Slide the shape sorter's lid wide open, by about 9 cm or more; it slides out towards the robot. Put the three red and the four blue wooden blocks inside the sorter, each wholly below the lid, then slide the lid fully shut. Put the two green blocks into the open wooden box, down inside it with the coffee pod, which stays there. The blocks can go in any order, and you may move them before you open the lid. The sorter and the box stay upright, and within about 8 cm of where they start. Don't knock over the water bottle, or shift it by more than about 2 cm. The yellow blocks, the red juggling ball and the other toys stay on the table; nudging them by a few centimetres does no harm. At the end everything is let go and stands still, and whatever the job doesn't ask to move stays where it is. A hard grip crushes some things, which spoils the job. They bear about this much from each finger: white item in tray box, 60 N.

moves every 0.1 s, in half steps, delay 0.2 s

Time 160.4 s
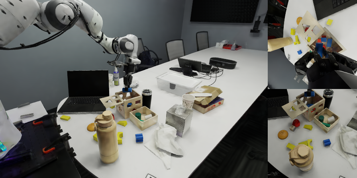C526 R489613472490594466524535590029e421501415

hold
hold
R499498496
R499498496
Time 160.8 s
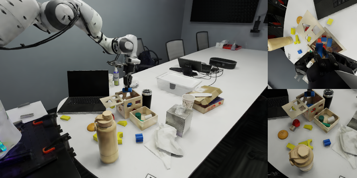C526 R489613472491593465524536590029e421501415

hold
hold
hold
hold
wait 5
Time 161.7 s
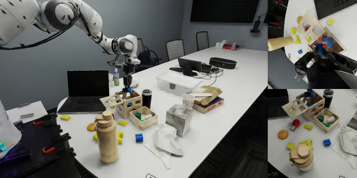C526 R489613471491593465524536590029e421500415

hold
hold
R500504502
hold
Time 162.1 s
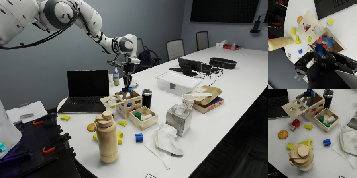C526 R489612471491593465524536590029e421500415

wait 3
R507512507
R515522510
R513546506
R512572502
R513590496
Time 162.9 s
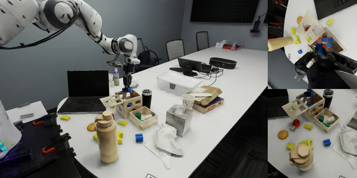C526 R488613471491593465524536590029e421500415

R511600493
R513596494
R513590496
R512574502
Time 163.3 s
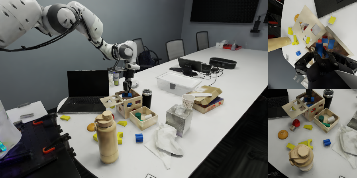C526 R488624470491593465523536590029e422505416

R513564508
R512556512
R514554512
R514550512
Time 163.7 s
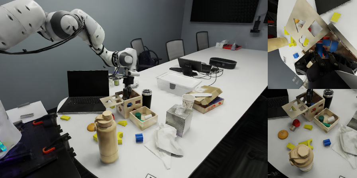C526 R488634468491593465523537590029e423510417

R514550512
R509538507
R506528503
R502520500
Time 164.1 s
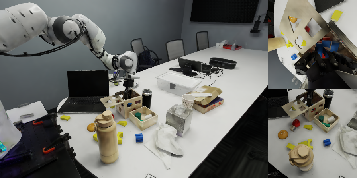C526 R488639468491593465522537590029e423514417

R500514500
R500514498
R498512498
R500510498500502502514
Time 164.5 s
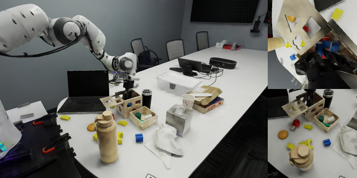C526 R488640468492593465522536591029e423515417

R500508500500502502510
R500508500500502502510
R500508500
R500508498
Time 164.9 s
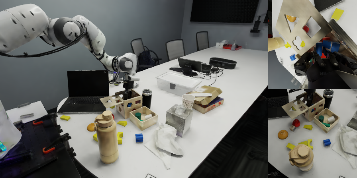C526 R488641468492593465522536591037e423515417

R502508498
R502506498
R502504502
R501502504
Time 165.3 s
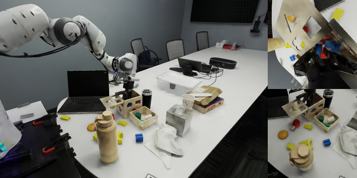C526 R488641468491593465522536591040e424516417

R501500504
hold
hold
hold
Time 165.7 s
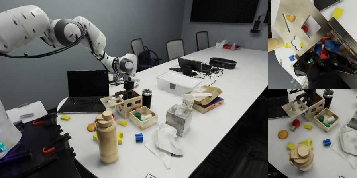C526 R488642468491593465522536591040e424517417

hold
hold
hold
R495486495
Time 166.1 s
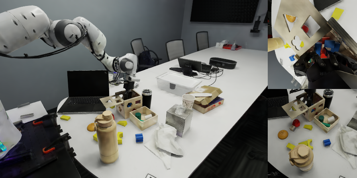C526 R488642468491593465522536590040e424517417

R491474491
R491450491
R490426488
R493394489
R496370487
R497358477
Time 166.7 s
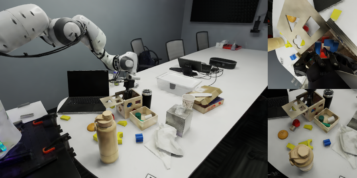C526 R489638469491593466523536591040e424514417

R495358465
R498380443500496500521
R498404427502492502521
R505446396509482505518
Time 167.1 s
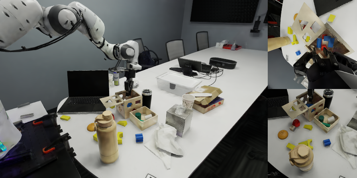C526 R491619469491594466525535590041e423503414

R514478373519474507510
R526518348527470508500
R526544330531466508500
R523558325535466509500
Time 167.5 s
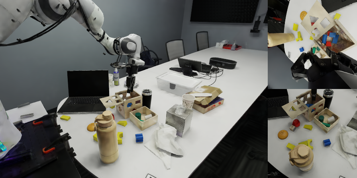C526 R495612458491595470519531593060e423491408

R518562331537466509500
R515558338537466507500
R518554347537466507500
R515550367534470505500
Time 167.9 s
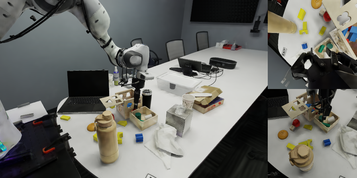C526 R504623432489598482504519598060e431486395

R514550385528476502500
R509542422520484499500
R504536456514488498500
R498524488509492495500
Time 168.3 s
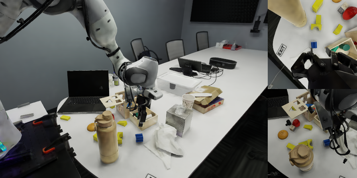C526 R508633409486599494491505600060e438486382

R495512505507494495500
R496502512507494495500
R497498508505494495500
R499498504505496495500
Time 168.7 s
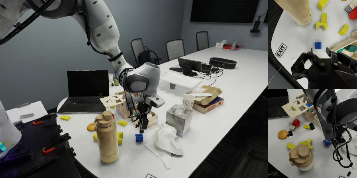C526 R509637404486599496489502599060e441488378

R500498502505496495500
R496498499503496496500
R494498497
R495494495
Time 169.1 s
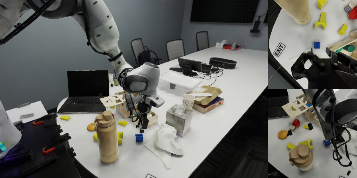C526 R509637406487599498488500599060e441488378

R496492497
R498492498
R498492498
R498492498
